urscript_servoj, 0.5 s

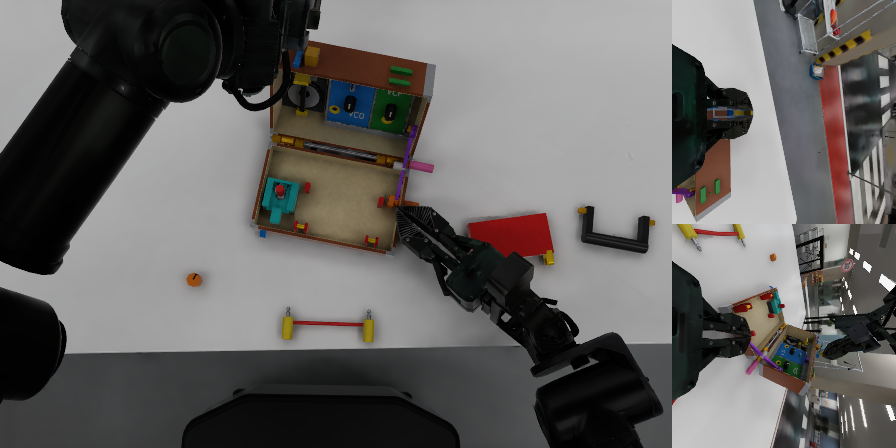R joints 5 -32 21 -95 -19 1 22, 462 -106 36, 67 67 -32, 71 -71 1, 0. L joints -75 11 -60 -53 87 52 39, 705 46 178, 61 -11 -78, -18 -98 0, 9. Camera 303 -1 843, 17 -1 -98, 2 -100 2
servoj([0.0815, -0.5581, 0.3653, -1.6640, -0.3291, 0.0139, 0.3913]) # right
rq_move(255) # right
servoj([-1.3014, 0.1948, -1.0404, -0.9179, 1.5261, 0.9085, 0.6870]) # left
rq_move(230) # left

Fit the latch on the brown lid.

servoj([0.0824, -0.5588, 0.3737, -1.6585, -0.3261, 0.0380, 0.3885]) # right
servoj([-1.2732, 0.1936, -1.0486, -0.9250, 1.5137, 0.8805, 0.6874]) # left
rq_move(255) # left
